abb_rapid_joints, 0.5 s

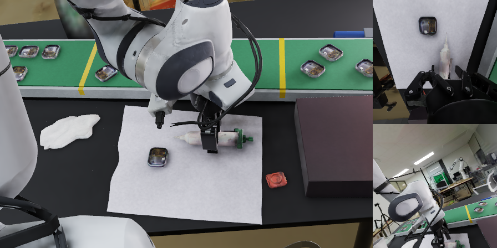R joints 10 24 -21 -141 32 162 53, 447 -130 21, 1 0 -100, 100 -4 1, 68. Camera -123 -204 748, 63 14 -76, 9 -99 -11
MoveAbsJ [10.4,24.1,-21.4,-141.3,31.5,161.8,52.5], vmax, fine, tool0;
g_MoveTo 68.2;

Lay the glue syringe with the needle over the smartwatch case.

MoveAbsJ [10.6,23.9,-21.6,-141.7,31.5,161.9,52.7], vmax, fine, tool0;
g_MoveTo 68.5;
